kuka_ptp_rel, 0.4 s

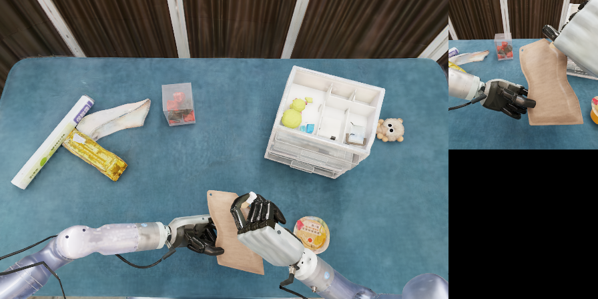R joints 46 -104 -13 -65 -101 107 -74, 373 -69 253, 80 36 -47, -3 82 57, 15, tips -20 101 110, -39 117 135, -37 82 86, -50 86 73, -62 84 60. L joints -34 -105 -49 -74 63 -34 -38, 274 -25 136, -43 -86 27, 58 -49 -64, 12, tips 1 100 107, 21 116 138, 25 85 86, 40 87 72, 54 84 62. Camera 232 -14 857, 36 0 -93, 4 -100 1

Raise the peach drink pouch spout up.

R: PTP_REL {A1 -1.10, A2 -5.86, A3 0.58, A4 17.28, A5 -1.64, A6 5.48, A7 11.20}
R: GRIP(0.0)
L: PTP_REL {A1 -7.50, A2 -5.29, A3 -7.46, A4 21.06, A5 -8.88, A6 -19.67, A7 13.94}
L: GRIP(0.0)
